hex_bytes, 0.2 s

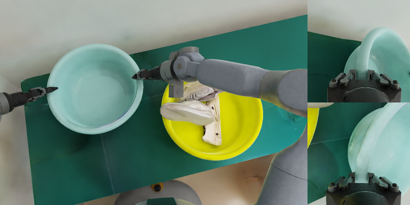R -67 926 398, -61 76 21, -79 -57 -21, 27. L -391 924 346, 57 66 50, 74 -67 4, 28. Camera 1085, 0 95 30, 100 0 0

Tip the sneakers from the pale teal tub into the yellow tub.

8378048777EA8137F1FFF7C77888008068007F8FFF
